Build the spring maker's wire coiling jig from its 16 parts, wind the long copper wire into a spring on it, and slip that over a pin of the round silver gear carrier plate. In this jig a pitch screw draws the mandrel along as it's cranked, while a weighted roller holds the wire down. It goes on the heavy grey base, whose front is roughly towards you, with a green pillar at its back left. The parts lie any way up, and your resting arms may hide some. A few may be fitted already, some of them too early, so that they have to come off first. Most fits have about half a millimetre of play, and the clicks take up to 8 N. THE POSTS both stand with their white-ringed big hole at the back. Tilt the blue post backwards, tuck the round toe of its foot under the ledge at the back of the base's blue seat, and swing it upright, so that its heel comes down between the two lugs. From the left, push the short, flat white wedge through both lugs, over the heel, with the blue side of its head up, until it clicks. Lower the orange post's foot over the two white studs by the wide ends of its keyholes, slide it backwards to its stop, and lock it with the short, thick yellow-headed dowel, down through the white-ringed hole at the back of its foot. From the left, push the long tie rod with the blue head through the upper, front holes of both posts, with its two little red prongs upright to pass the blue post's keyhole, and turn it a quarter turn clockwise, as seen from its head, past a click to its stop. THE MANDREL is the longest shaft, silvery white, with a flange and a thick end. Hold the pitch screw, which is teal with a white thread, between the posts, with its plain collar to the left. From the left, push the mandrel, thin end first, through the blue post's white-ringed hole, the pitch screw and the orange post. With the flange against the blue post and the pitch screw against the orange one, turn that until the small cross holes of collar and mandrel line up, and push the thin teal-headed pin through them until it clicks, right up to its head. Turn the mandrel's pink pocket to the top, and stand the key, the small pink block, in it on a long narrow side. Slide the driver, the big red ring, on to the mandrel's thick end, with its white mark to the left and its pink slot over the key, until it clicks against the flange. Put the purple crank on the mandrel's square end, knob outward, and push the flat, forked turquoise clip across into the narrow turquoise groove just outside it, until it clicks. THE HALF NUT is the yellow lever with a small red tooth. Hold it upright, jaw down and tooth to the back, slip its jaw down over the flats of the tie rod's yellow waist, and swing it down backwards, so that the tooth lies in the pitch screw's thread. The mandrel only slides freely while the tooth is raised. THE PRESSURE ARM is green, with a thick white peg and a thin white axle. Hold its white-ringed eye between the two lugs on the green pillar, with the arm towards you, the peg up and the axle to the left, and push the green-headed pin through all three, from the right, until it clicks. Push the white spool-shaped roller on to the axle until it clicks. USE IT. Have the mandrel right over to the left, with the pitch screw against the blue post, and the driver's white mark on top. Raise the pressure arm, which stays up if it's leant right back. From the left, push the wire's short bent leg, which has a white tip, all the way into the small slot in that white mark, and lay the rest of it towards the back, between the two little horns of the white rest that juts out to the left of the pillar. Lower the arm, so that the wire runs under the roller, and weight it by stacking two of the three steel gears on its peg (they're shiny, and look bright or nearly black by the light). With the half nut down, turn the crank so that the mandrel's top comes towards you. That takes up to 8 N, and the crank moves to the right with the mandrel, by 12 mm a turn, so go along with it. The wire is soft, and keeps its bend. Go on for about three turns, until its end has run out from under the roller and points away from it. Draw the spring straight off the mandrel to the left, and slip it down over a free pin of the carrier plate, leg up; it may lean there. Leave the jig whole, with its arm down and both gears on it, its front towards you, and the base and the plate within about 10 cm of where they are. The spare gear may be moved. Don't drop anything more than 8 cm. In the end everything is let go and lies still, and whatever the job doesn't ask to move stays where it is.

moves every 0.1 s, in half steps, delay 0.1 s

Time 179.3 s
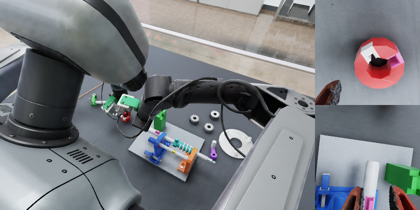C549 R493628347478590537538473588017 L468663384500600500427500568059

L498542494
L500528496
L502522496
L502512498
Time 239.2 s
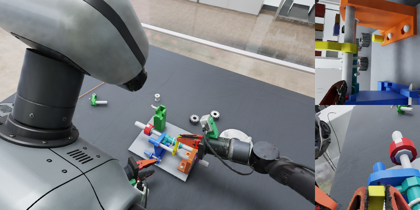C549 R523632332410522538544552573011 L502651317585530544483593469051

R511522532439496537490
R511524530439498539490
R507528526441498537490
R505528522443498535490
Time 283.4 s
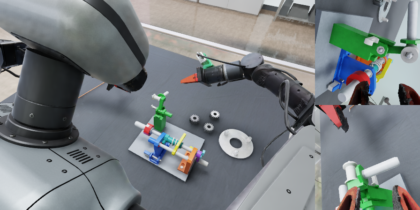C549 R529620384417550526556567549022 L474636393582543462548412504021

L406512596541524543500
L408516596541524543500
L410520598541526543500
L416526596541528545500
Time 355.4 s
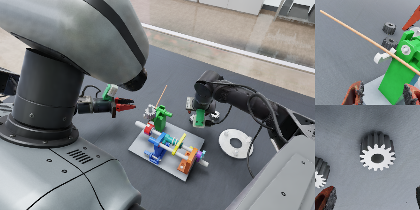C549 R547653374506596527402501521057 L480641376594524526532476408028

R488524504498506502500
R486512502
R488504500
R490504500
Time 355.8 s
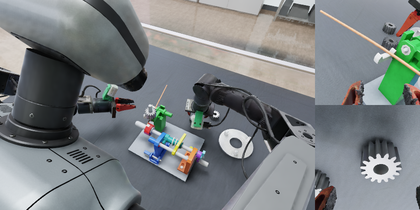C549 R547658375507597525403501525057 L480641376594524526532476408028

R490502500
R488502500
R490502500
R496502500
hold
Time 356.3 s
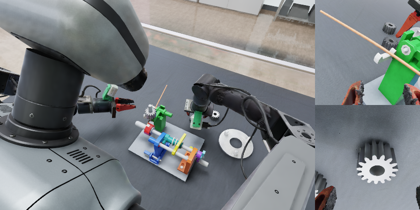C549 R546658375507597525403500525057 L480641376594524526532476408028

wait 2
R500512504
R500524508500498500500
R500542512
R498554512
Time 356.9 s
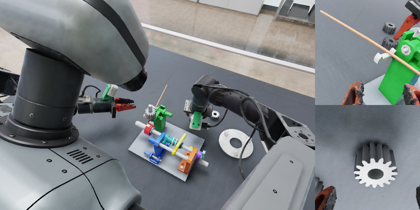C549 R546661376507596525403500524057 L480641376594524526532476408028

R498552510
R496544506
R498530506
R498522504
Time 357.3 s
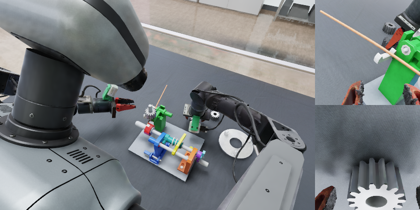C549 R546668378506597525403500524057 L480641376594524526532476408028

R498512504
R498506502
R500502502498498500460
R502500502498498500460
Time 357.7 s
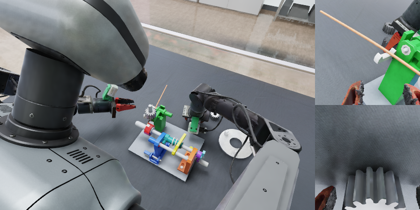C549 R546671379506597525403500524057 L480641376594524526532476408028

R500498502500498500460
R500498500500500500460
R500498500500500500460
R502500500500500500460
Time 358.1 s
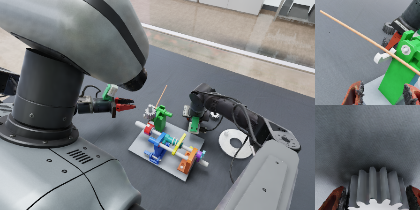C549 R546671379506597525403500524042 L480641376594524526532476408028

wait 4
R504480500
R508460500
R498432498500492498490
R498406502502484496490
R474382497504476496490
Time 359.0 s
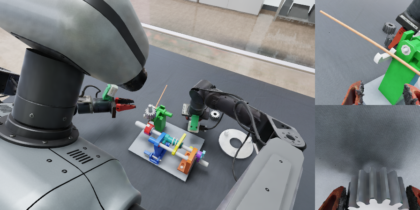C549 R544665377504597523402499520042 L480641376594524526532476408028

R456368491506472496490
R436364486506468496490
R426366486506466496490
R420370484504464496490
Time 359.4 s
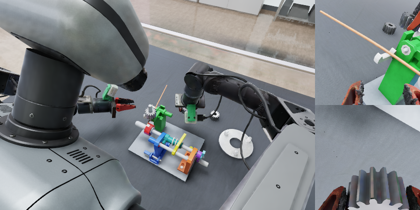C549 R532644373499597523400499501042 L480641376594524526532476408028

R412374482506462496490
R406382480506462498490
R403388478506460498490
R408408480506462498490
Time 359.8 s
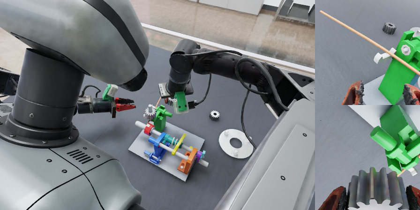C549 R516624367493597522403499476042 L480641376594524526532476408028

R414426482506464498490
R434460486506470498490
R448482489504474498490
R470508493502480498490
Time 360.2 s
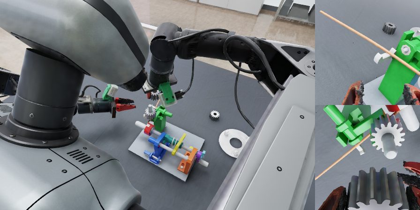C549 R501613363488597522411499455042 L480641376594524526532476408028

R484520498502486498490
R494518500502494498490
R496510496
hold
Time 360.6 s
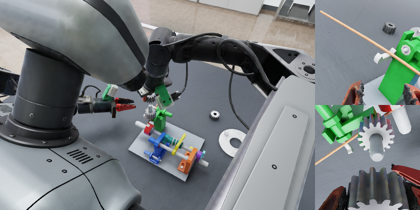C549 R498616362487597522414500448042 L480641376594524526532476408028

hold
hold
hold
hold
hold
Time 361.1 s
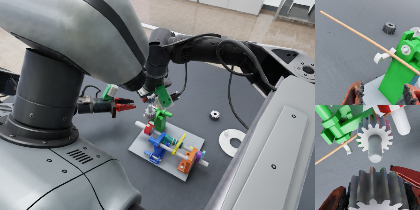C549 R498616362487597522415501448042 L480641376594524526532476408028

R504508502
R506518502502502500490
R506526500
R502530496
R504528496498504502490
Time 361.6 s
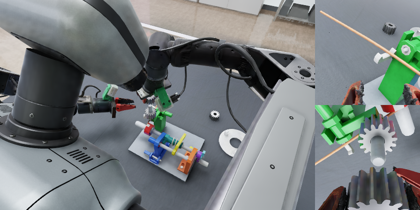C549 R498618363488596524415502448042 L480641376594524526532476408028

R504526496
R504524498
R504524498500500502490
R504522498
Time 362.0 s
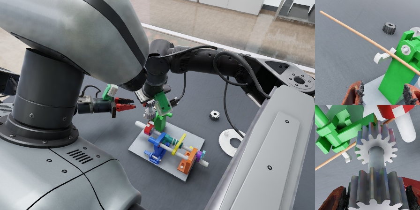C549 R497623363487596524414502448042 L480641376594524526532476408028

R506522498
R506516498
R506514496
R504514494
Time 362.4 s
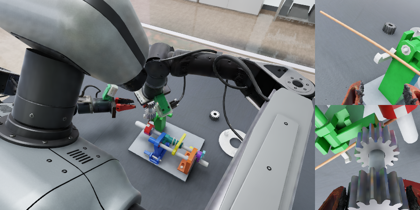C549 R497624363487596525415502448042 L480641376594524526532476408028

R504514494
R504514494
R504514494
R504514494
R504514494
R502502498498502500490
R498490500500500500490
R498486498498502502490
R500482498496502502490
R500486502
R502492506
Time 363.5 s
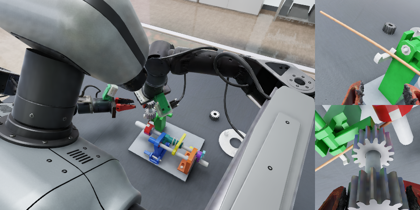C549 R497622362487596523414501448042 L480641376594524526532476408028

R500496504
hold
hold
hold
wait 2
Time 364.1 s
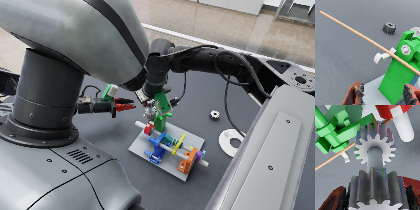C549 R497622362487596523414501449042 L480641376594524526532476408028

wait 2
R500504500
R498506502
R500514500
R500522498
R500526496
R502526496
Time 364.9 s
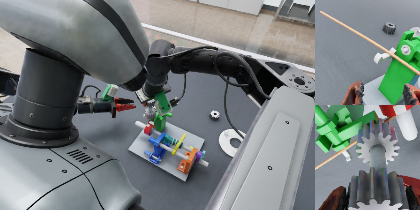C549 R497623363486596524414501449042 L480641376594524526532476408028

R502518496
R502514496
R502514494
R502514494
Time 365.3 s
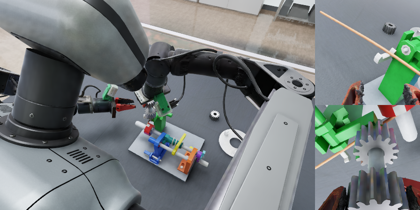C549 R497624363486596525415501448042 L480641376594524526532476408028

R502514494
R502514494
R502514494
R502514494
R500502500498500500490
R498490504
R500488500
R504488494
R506486492
R508486492
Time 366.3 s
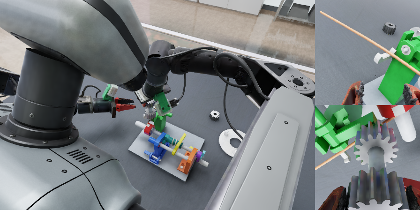C549 R497623363486596523415500448042 L480641376594524526532476408028

R508490496
R508492500
R504494500
R504494502
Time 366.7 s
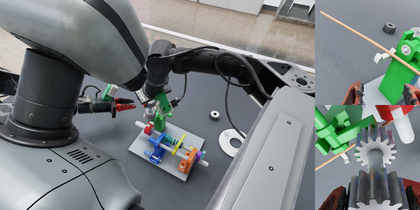C549 R498622362486596523415500448042 L480641376594524526532476408028

R502496500
R504496500
R502496500
hold
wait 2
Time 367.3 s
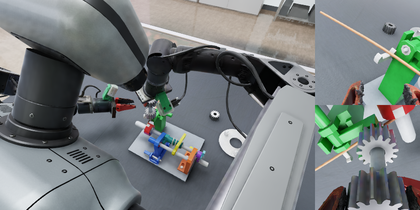C549 R498622362487596524415501448042 L480641376594524526532476408028

hold
R500504502
R500508502
R498516502
R498522500
R498526498
R498526496
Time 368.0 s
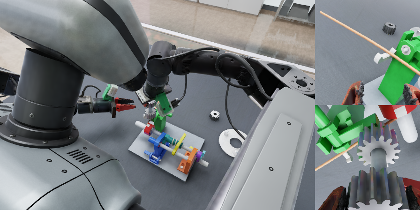C549 R498623363486596524415501448042 L480641376594524526532476408028

R498518496
R500514496
R500514496
R500514496
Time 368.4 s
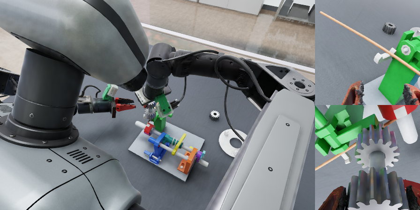C549 R498624363486596525415501448042 L480641376594524526532476408028

R500514496
R500514496
R500514496
R500514496
R498502498
R498492500500500500490
R498486496498500500490
R498482494498500500490
R500484498
R502488502
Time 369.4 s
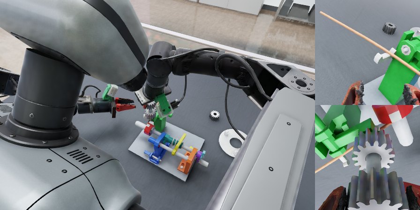C549 R498623361486596523414500448042 L480641376594524526532476408028

R500494502
R498494502
R498494502
R498494502
R500496502
hold
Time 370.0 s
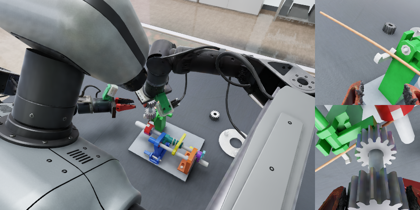C549 R498622362486596523414500448042 L480641376594524526532476408028

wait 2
R498508502
R500518504500498498490
R498516502
R496512498
R496506498
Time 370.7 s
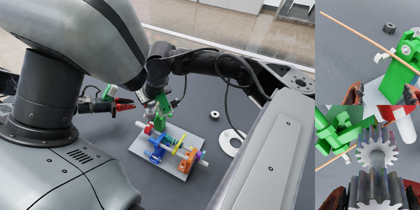C549 R498623362486596524415501448042 L480641376594524526532476408028

R500506500
R500506498
R500506498
R498504500
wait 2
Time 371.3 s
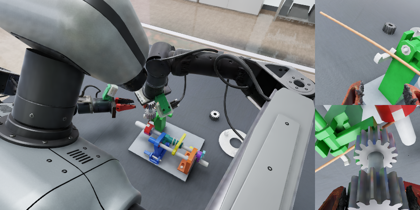C549 R498624362487596523415501448042 L480641376594524526532476408028

R500504500
R502506500
R500508498
R500510500
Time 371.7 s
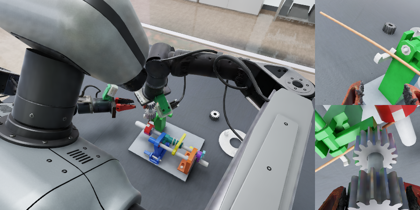C549 R497624362487596524415501448042 L480641376594524526532476408028

R500510500
R500510500
R500508500
R500508500
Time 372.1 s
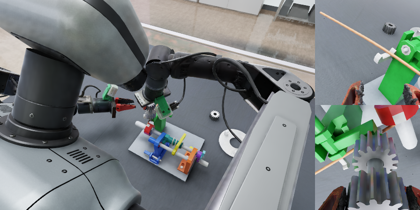C549 R497626362487596523415501448042 L480641376594524526532476408028

R500510500
R500510500
R500510500
R500508500
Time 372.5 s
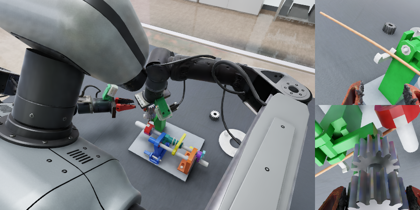C549 R497628362487596523415501448042 L480641376594524526532476408028

R502508500
R502510500
R502510500
R502510500
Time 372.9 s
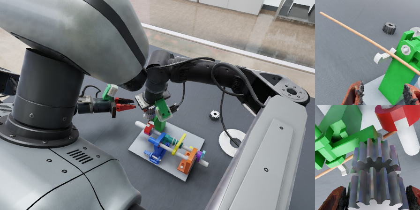C549 R497629362487596523415501447042 L480641376594524526532476408028

R502510500
R502508500
R502508500
R502508500
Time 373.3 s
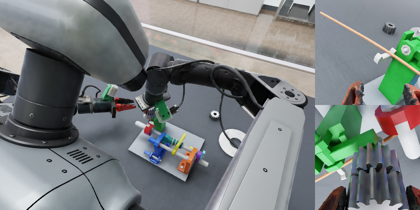C549 R498631362487596523415501447042 L480641376594524526532476408028

R500510500
R502510500
R500508500
R500508500
R500506500
R500506500
R500506500
R500506500
R500506500
R500504500
R500504502
R500504500
hold
hold
hold
R500502502
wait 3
R502500502
hold
hold
R502500500
hold
R500498498
R498498498
hold
R496498500
R496498500
hold
hold
R496498502
R496498502
R498498504
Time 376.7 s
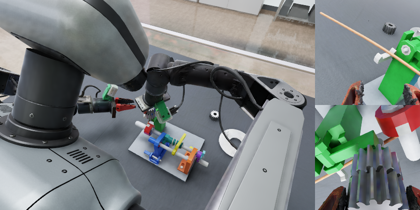C549 R498631362487596524415502447042 L480641376594524526532476408028

hold
R500498504
hold
R502498502
R502498502
R504498502
R504498502
R504498500
R504498500
R504498498
R504498498
R504498498
R504500498
R504500498
R504500498
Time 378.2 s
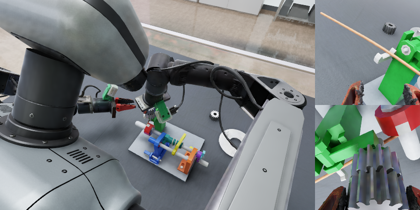C549 R497631362487596523415501448042 L480641376594524526532476408028

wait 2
R502500498
R500502498
hold
R498502500
hold
R498502502
R496502502
R496502500
R496502502
R496502502
R498504502
R498502504
R498502504
R498502504
R500502506
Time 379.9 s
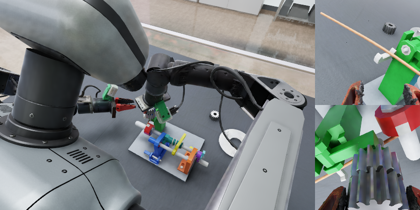C549 R497631362487596523415501448042 L480641376594524526532476408028

R500500506
R500500504
R502500504
R502500504
R502500504
R502498502
hold
hold
R502498500
hold
R502498498
R502500498
R502500498
R500502496
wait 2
R498502498
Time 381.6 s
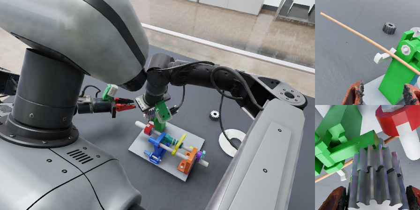C549 R498631362487596524415501447042 L480641376594524526532476408028

hold
R496502498
R496502498
R494502500
R494502500
R494504500
R494504500
R492504500
R492502500
R492504502
R494502502
R496502504
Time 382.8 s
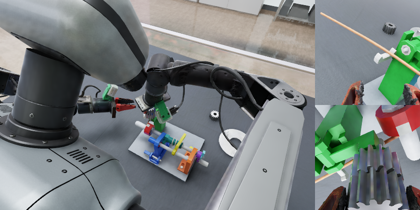C549 R498631362487596524415502448042 L480641376594524526532476408028

R496502504
R496502504
R496500504
R498500504
R498500504
R500500504
hold
R500500502
R500498502
R500498500
hold
R500498498
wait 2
R500500498
R500500496
hold
R500500498
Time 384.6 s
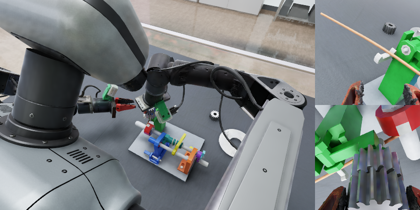C549 R498631362487596524415502447042 L480641376594524526532476408028

R498502498
hold
R498502498
R496502498
R496502498
R496502498
R496502500
R496502502
R496502500
R494502500
R494502500
R496502502
R496502502
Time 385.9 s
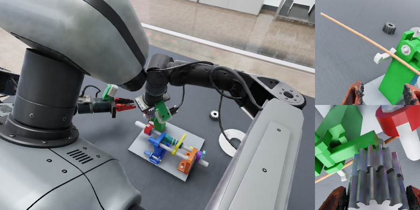C549 R498631362488596524415502448042 L480641376594524526532476408028

R496500504
R498500504
R498500504
R500498504
R500498504
R502498504
R502498504
R502496502
R504496502
R504496502
R502496500
R502496500
R504496500
R504496498
